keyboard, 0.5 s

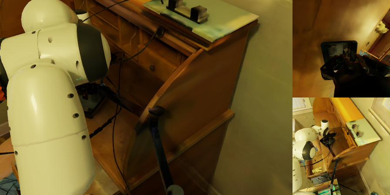R -240 748 833, -4 100 -5, -40 -6 -91, 28. Camera 1026, 0 68 74, 100 1 0

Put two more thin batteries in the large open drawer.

> a2 s2
